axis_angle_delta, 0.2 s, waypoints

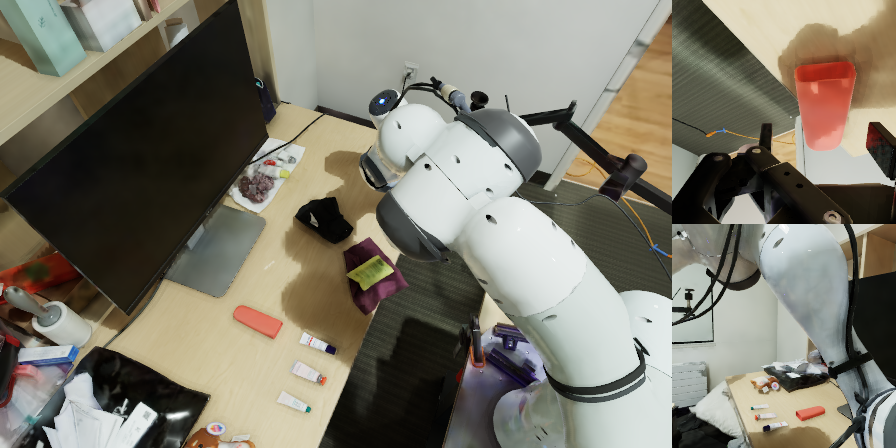R 372 -564 48, -31 -41 -86, 81 -58 -2, 70. Camera 279 276 921, 23 -52 -82, -91 -40 0

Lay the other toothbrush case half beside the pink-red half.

position: -0.2 -2.3 -3.3; rotation: -0.74 -0.66 0.11 1.1; gripper: 7.0
